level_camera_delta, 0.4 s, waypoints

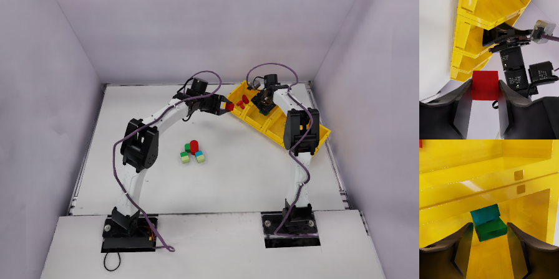R 282 906 725, -4 87 50, 73 -31 60, 42. L 78 784 639, 67 62 41, 19 -67 71, 31. Camera 947, 0 86 51, 100 0 0

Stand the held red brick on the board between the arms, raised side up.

R461409468500513525526 L417496524478493493469
